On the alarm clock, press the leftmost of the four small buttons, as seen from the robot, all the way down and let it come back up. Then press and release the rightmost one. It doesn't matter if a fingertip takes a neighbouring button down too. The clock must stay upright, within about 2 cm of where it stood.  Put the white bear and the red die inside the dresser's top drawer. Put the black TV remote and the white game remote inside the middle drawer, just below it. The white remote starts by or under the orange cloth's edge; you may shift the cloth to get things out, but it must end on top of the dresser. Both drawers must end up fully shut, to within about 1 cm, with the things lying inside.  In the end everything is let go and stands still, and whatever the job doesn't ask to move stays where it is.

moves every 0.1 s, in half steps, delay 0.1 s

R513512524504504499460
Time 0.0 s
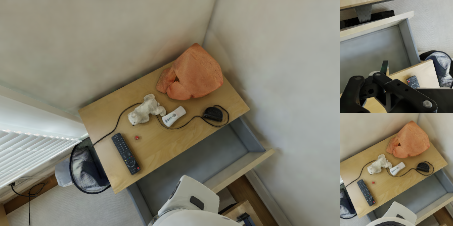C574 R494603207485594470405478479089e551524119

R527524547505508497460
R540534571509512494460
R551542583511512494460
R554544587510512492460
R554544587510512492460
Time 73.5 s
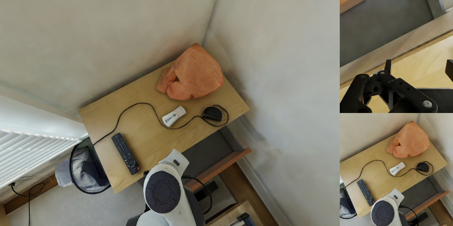C574 R492666234497600500400497491080e532525154

R403500544498462498500
R403500544496462499500
R401500544496462499500
R401498544496462499500
R399500542496460499500
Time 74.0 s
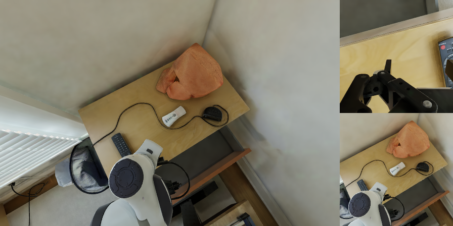C574 R475667242499600501405500470080e518529158

R398502541496460499500
R425500531496470501500
R432506525494476501500
R439508521495480503500
R440506517495480503500
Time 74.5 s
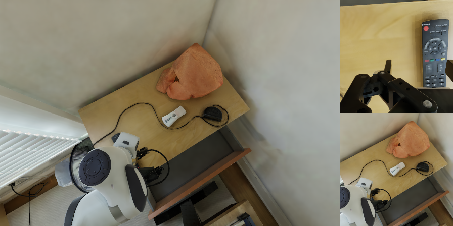C574 R461669247502600503412503453080e507535162

R450502513493484504500
R455504510493486504500
R460502507493490506500
R464502506493490506500
R466502503493492506500
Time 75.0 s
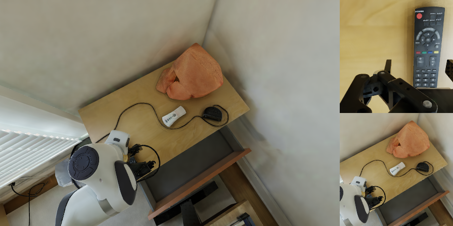C574 R455672250503600503415504448080e502538164

R467500501493492506500
R467498501493492506500
R467498501493492506500
R469496501493492506500
R476494501493494506500
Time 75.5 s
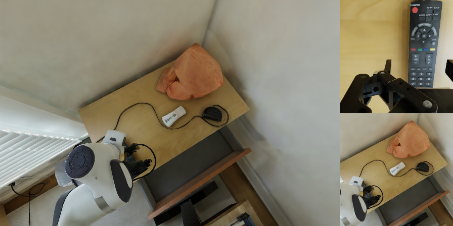C574 R452675250503600503416504446080e499541165

R480492500493494506500
R484488499493496506500
R485486497491496506500
R485486497492496508500
R485486495492496508500
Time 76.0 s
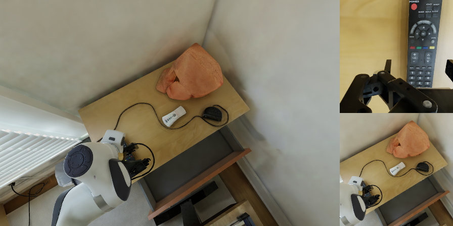C574 R450675251503600503416504446080e498542166

R487488497495496505500
R493490497497496503500
R495494495
R499496494
R501498496
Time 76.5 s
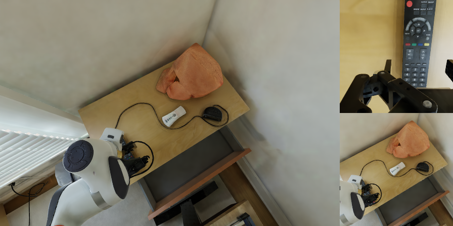C574 R449674251500600500417500444080e499542166

R502498498
R503498497
R503498497
R503498497
R502498498
R502498498
R502498498
R503498497
R503500497
R503500497
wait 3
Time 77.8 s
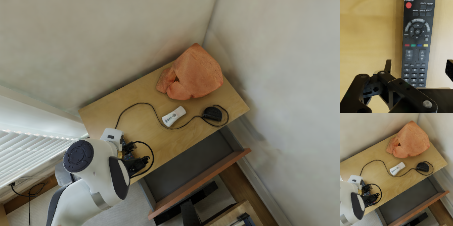C574 R449674250500600500417500444080e499541166

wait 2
R493520508
R488536513
R485548518
R484550522
R482552529
R480546531
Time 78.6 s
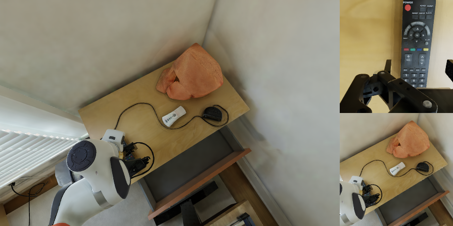C574 R449677249500600498417499444080e498543167

R480542531
R480538529
R482536529
R482536529
R482536529
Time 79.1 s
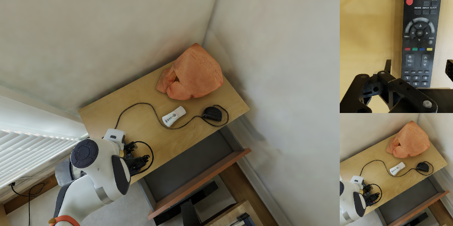C574 R448682250501600498417500444080e495546170

R483532526
R485526524
R484522522
R486518521
R486516521
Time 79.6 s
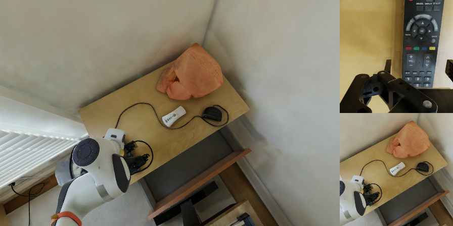C574 R447684251501600498417500444080e494548171

R486516521
R489516517
R492514512
R495508507
R498502502
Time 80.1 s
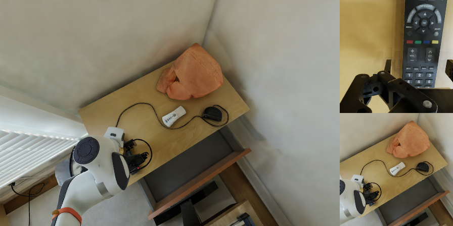C574 R446686254500600500417500444080e493549172

hold
R502494498
R502494498
R501496496
R501496496
R501496496
R501496496
R501496496
R501496496
R501496496
R501496496
R503498495
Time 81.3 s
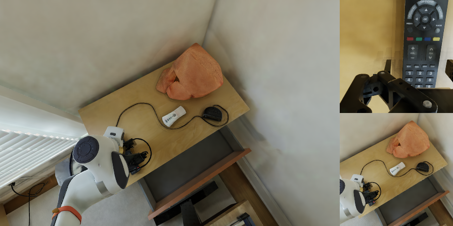C574 R445687254500600500417500444080e492550172

R503498495
R505500495
R505500495
R503500495
hold
hold
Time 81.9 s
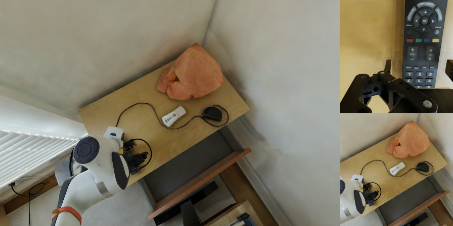C574 R446686254500600500417500444080e492550172

hold
hold
R500500500500500500460
R500500500500500500460
R500500500500500500460
R500500500500500500460
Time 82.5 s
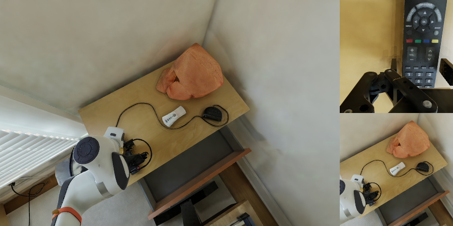C574 R446686254500600500417500444061e493550172

R500500500500500500460
R500500500500500500460
R500500500500500500460
R500500500500500500460
hold
